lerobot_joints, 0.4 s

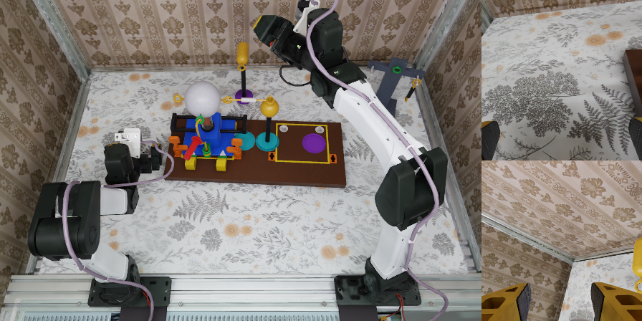R joints 24 105 102 -6 -17 52, 502 -34 381, 75 65 -16, 28 -52 -81, 43. L joints 2 90 22 43 -3 5, 385 327 76, 90 9 -43, 5 -99 -10, 93. Camera -171 2 959, 50 3 -87, 0 -100 -3
{"right_j1.pos": 23.6, "right_j2.pos": 105.1, "right_j3.pos": 101.9, "right_j4.pos": -5.8, "right_j5.pos": -17.4, "right_j6.pos": 51.8, "right_grip.pos": 47, "left_j1.pos": 2.4, "left_j2.pos": 89.7, "left_j3.pos": 22.0, "left_j4.pos": 42.6, "left_j5.pos": -3.3, "left_j6.pos": 5.3, "left_grip.pos": 100}

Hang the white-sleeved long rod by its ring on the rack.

{"right_j1.pos": 30.0, "right_j2.pos": 99.8, "right_j3.pos": 106.7, "right_j4.pos": -23.2, "right_j5.pos": -1.5, "right_j6.pos": 73.9, "right_grip.pos": 48, "left_j1.pos": 2.4, "left_j2.pos": 89.7, "left_j3.pos": 22.0, "left_j4.pos": 42.6, "left_j5.pos": -3.3, "left_j6.pos": 5.3, "left_grip.pos": 100}
